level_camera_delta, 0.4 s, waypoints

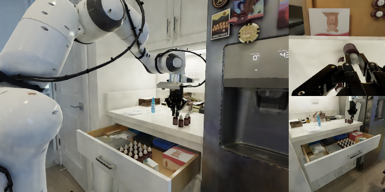R 171 197 815, -1 100 0, -72 -1 69, 19. Camera 278, 0 12 99, 100 0 0

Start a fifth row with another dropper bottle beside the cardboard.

R345493503500500499481
